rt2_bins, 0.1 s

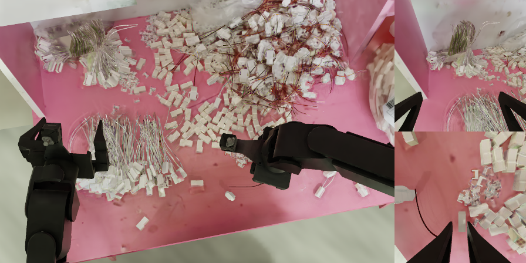R 402 -122 21, 4 21 -98, 98 -21 0, 19. L 442 225 118, 94 -2 -34, -2 -100 0, 99. Camera 117 -10 1053, 33 1 -95, 3 -100 0

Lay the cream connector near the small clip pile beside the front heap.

0 129 128 127 128 128 128 207 128 128 128 128 128 128 3
